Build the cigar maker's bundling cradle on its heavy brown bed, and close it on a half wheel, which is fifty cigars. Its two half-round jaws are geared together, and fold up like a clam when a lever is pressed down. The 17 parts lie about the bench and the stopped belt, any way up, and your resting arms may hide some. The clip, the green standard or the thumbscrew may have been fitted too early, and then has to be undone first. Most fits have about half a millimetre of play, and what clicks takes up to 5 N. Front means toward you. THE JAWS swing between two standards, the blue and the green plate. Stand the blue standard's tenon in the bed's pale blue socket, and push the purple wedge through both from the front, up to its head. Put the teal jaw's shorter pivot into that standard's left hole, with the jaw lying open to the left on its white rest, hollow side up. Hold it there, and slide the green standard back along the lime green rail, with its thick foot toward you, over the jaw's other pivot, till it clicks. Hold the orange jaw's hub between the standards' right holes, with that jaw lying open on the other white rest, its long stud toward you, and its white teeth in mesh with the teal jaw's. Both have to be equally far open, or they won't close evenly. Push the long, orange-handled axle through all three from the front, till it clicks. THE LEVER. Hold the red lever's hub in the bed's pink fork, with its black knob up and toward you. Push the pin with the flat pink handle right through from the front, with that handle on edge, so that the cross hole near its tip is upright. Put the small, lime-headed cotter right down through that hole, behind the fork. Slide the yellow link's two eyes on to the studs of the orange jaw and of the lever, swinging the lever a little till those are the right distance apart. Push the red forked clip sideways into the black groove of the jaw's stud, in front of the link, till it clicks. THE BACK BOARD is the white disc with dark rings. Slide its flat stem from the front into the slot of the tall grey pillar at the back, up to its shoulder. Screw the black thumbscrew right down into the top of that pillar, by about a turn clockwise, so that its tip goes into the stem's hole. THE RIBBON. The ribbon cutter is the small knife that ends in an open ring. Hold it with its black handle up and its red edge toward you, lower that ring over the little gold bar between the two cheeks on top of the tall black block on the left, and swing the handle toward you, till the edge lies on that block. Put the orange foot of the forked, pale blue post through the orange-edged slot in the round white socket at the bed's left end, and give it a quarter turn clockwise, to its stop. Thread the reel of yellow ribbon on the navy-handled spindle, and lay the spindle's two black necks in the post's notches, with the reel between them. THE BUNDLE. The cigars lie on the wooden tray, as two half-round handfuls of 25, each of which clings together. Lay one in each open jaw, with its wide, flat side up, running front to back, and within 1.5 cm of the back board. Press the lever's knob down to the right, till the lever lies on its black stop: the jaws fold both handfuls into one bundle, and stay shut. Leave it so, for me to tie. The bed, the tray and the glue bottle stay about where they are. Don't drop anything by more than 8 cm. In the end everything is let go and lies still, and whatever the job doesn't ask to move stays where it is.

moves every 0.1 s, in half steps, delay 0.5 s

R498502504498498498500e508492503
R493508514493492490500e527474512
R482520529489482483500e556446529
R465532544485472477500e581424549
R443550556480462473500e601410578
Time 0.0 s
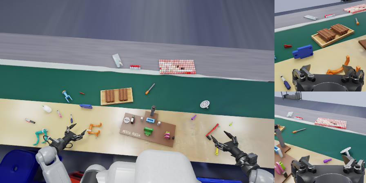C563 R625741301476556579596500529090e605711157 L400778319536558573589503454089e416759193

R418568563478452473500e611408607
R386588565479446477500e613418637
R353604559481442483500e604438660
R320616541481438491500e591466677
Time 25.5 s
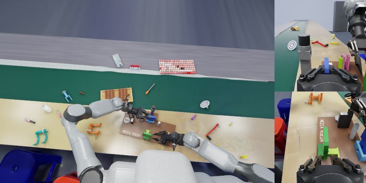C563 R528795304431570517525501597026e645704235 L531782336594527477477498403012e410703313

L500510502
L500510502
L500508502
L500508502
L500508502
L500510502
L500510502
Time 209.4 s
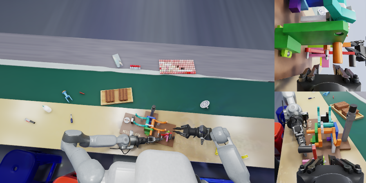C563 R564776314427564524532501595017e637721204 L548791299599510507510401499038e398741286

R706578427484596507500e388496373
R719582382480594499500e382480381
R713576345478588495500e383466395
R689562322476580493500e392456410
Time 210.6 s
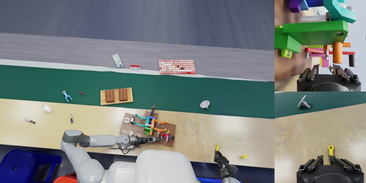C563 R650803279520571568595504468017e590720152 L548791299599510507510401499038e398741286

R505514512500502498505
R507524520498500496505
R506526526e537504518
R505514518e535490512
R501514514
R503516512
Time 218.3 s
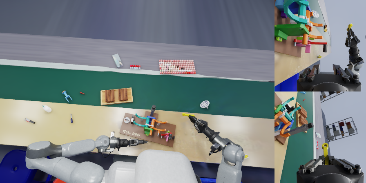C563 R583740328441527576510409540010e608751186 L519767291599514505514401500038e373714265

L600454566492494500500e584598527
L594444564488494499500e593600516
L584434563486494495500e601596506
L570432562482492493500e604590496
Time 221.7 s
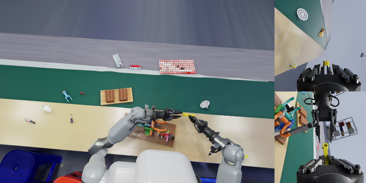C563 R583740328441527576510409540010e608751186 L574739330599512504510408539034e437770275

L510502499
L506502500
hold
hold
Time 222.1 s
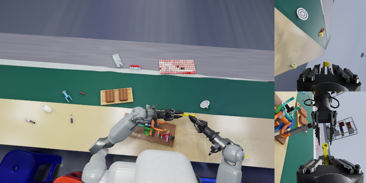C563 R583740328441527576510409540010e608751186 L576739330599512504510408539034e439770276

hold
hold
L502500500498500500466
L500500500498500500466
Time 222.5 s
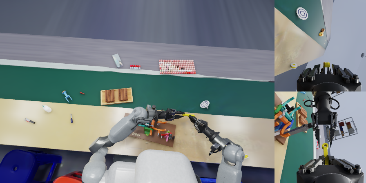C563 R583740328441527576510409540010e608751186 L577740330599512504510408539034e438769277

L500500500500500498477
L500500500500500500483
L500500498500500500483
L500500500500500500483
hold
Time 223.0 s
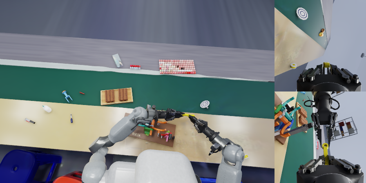C563 R583740328441527576510409540010e608751186 L578740330599512504510408539020e438769277

hold
hold
hold
R500500500500500500516
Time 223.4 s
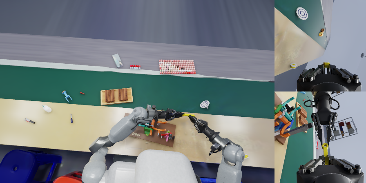C563 R583740328442527576510409540010e608751186 L578740330599512504510408539018e438769277

R500500500500500500516
R500500500500500500513
hold
hold
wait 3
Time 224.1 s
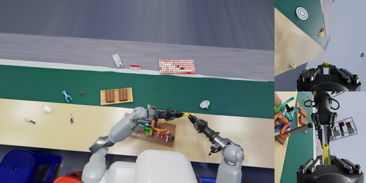C563 R583740328442527576510409540022e608751186 L578740330599512504510408539018e438769277

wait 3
R513496479500498498510
R525490458498496496510
R517500453493488486507
R497514458488480475500
R480518467488476469500
R472516474488476469500e551458519
R468516476488474471500e554454523
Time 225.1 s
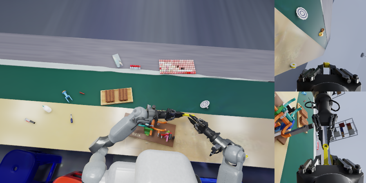C563 R584740326441528576508409540029e609750185 L578740330599512504510408539018e438769277

R468516476490474471500
R468518476488474469500
R466518474488474469500
R464516476488472471500e560422534
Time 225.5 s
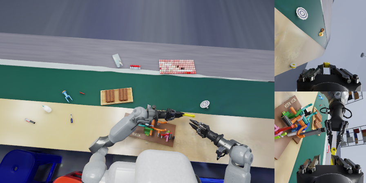C563 R583743318438543565487412546033e616742184 L578740330599512504510408539018e438769277

R464518476488472471500e558416536
R466522474488472469500
R466522472488472469500
R468520474488474469500
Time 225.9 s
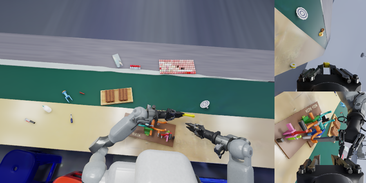C563 R578747313439561550462421549033e625733189 L578740330599512504510408539018e438769277

R466520476488474469500e542420570
R464520474488472469500e539416578
R466524474488472469500
R470526476488472471500
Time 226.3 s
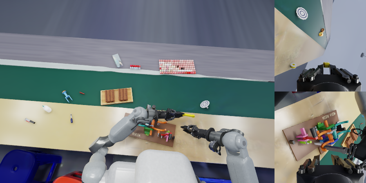C563 R572751308445576535439436546033e636719197 L578740330599512504510408539018e438769277

R473522480490476473500
R479520483493482478500
R485518487495486486500
R492520493496492492500
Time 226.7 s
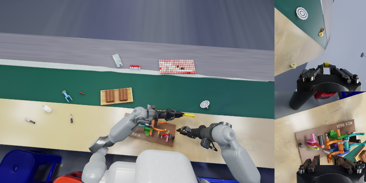C563 R566755303458589520420454538033e643706210 L578740330599512504510408539018e438769277

R492518495496496496500
R492514495498496496500
R494512496
R494512496
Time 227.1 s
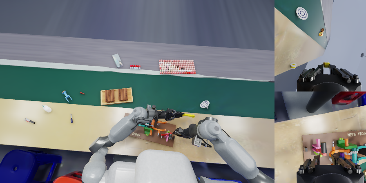C563 R562759299471595510409469529033e646695225 L578740330599512504510408539018e438769277

R496514496498498496500
R496512496
R496508496
R498506496
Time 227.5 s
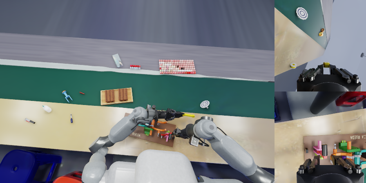C563 R560761299474596508408472527033e646693229 L578740330599512504510408539018e438769277

R498504498
hold
hold
hold
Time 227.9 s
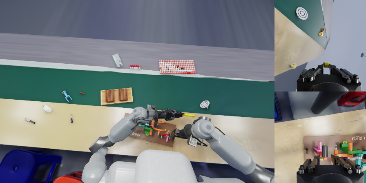C563 R560763298475597507407474526033e646692231 L578740330599512504510408539018e438769277

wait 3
L492502498502502502490e490496503
L470510494508504507490e461486510
L439522490517506513490e421468521
L413528483525510520490e387448525
L390534477528514526490e369426524
L376532472528514528490e359410515
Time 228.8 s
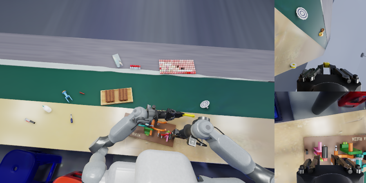C563 R559764298475597507407474526033e646691231 L578740330599512504510408539018e437768278

L366534470524514531490e358396499
L366528464520514529490e369390486
L374524466518510527490e386392473
L390518465511508523490e408404466
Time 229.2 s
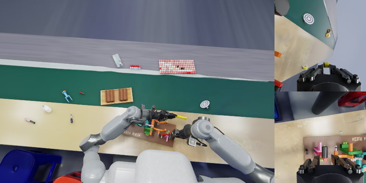C563 R559764298475597507407474526033e646691231 L564745328597523501522406527018e421761281

L416510469507506518490e436426468
L451504481505504512490e463454478
L483500487e486482493
L498498494
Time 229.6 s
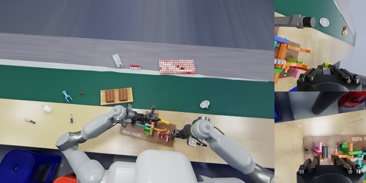C563 R559764298475597507407474526033e646691231 L540751324591540498540409511018e396743281

hold
hold
hold
hold
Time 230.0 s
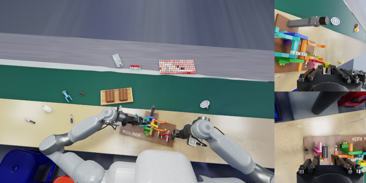C563 R559764298475597507407474526033e646691231 L522754319585552498552415504018e382728275

L504506496e502500502
L519524487500500506490e511504517
L541548475503502514490e526508538
L558564458505504522490e542510558
L563576446508506528490e554506571
L560580436512508529490e563500580
L550582433516508531490e569490582
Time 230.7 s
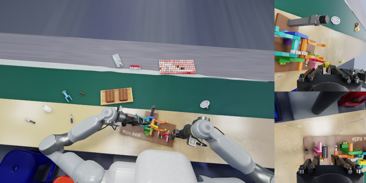C563 R559764298475597507407474526033e646691231 L523755318584554497554416504018e383728276

L534580432518508533490e573480582
L518572435522508531490e573472578
L505562448522508527490e568468568
L493552458519508523490e559468554
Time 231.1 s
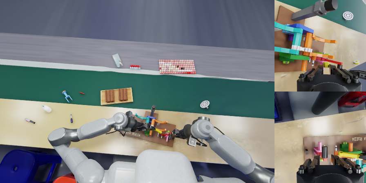C563 R559764298475597507407474526033e646691231 L534769311574567499567426499018e391729287

L488538475517506517490e547472541
L491522483511504511490e530480524
L496508492504502504490e513492509
hold
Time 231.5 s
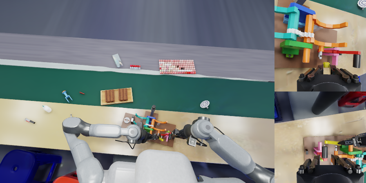C563 R559764298475597507407474526033e646691231 L540785299558581508581443487018e405725303

hold
hold
hold
R498512500
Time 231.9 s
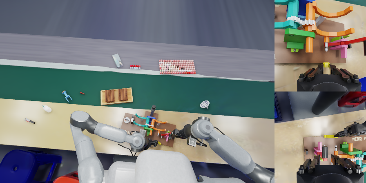C563 R559764298475597507407474526033e646691231 L538792294549586514586454479018e414721310

R494524502
R492530498
R492530497
R494520496
R496516496
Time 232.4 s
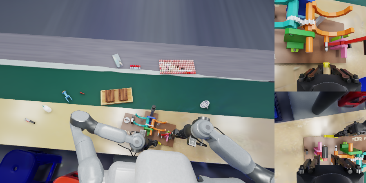C563 R559764298475597507407474526033e646691232 L538792294549586514586454479018e414720310

R496516498
R496516496
R496512496
R496510498
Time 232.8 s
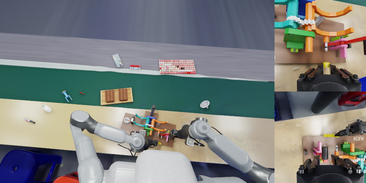C563 R558769299475597507407474526033e646691233 L538792294550586514586454479018e414720310

R498508498
R498508498
R498508500
R496510500
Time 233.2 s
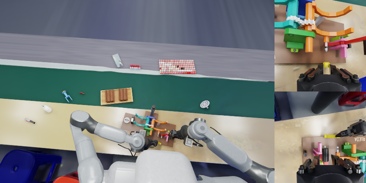C563 R557772299475597507407474526033e646690234 L538792294550586514586454479018e414720310

R498506500
hold
hold
hold
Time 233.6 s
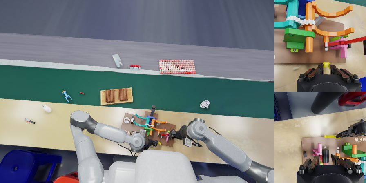C563 R557774299475597507407474526033e646690235 L538792294550586514586454479018e414720310

R502500500500498500467
R500500500500498500467
R500500500500500500477
R500500500500500500482
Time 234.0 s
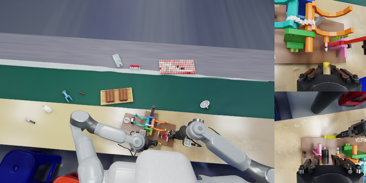C563 R556775299475597507407474526033e646690236 L538792294550586514586454479018e414720310

R500500500500500500482
R500500500500500500482
hold
hold
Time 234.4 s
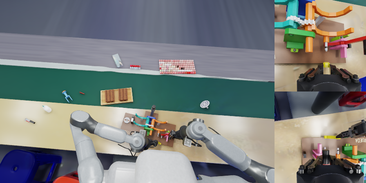C563 R556775299475597506407474525019e646690235 L538792294550586514586454479018e414720310

hold
hold
R504500500
R508502498
R512502497
R512502497
R508500498
R504500500
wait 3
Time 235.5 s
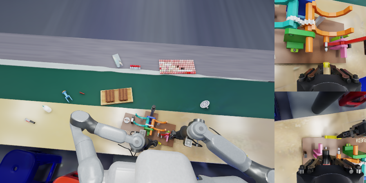C563 R557775299475597506407474525019e646691234 L538792294550586514586454479018e414720310

R504500498
R506500498
hold
hold
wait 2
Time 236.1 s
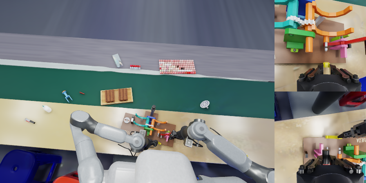C563 R558775298475597506407474525019e646691233 L538792294550586514586454479018e414720310

R498500500
R496500502
R496500502
hold
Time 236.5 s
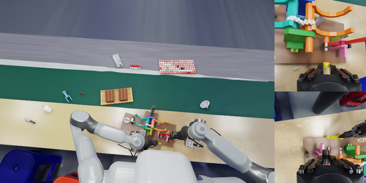C563 R559775298475597506407475525019e646691232 L538792294550586514586454479018e414720310

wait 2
L502500508
L505500516498500502490
L505500520
L505498522
L503500518498500500490
L505500518
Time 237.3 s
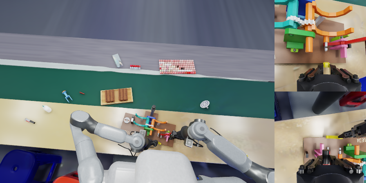C563 R558775298475597506407474525019e646691233 L538792294550586514586454479018e414720310

L503500516
L503500512
L503498512498500500490
L503498512
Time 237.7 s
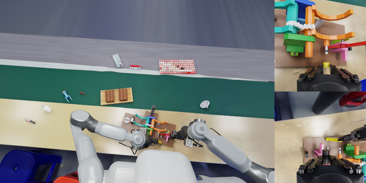C563 R558775298475597506407474525019e646691233 L539792297549586513587454479018e414720311

L503498512
L502500508
L502500508
L502500508
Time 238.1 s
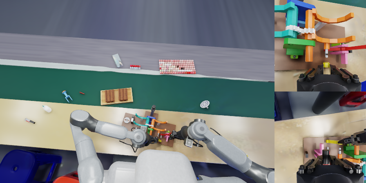C563 R558775298475597506407474525019e646691233 L539792299549586512586454479018e414719311

L504498508
L504498508
L502498508
L502500506
